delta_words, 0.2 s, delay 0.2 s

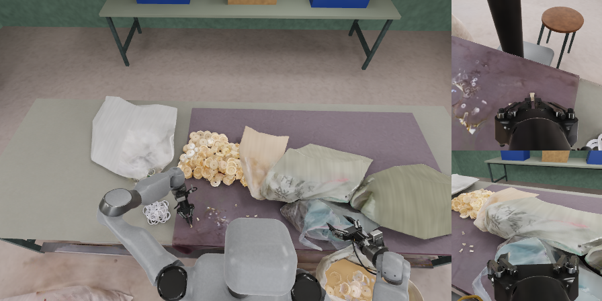R 484 1125 362, -28 60 75, 93 0 36, 88. L -201 1339 408, 20 82 -54, -94 0 -34, 6. Camera 1350, -1 84 55, 100 1 0

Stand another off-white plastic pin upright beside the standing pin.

L right 29 up 25 away 18 tipaway 15 cw 6 tipright 8 close 5
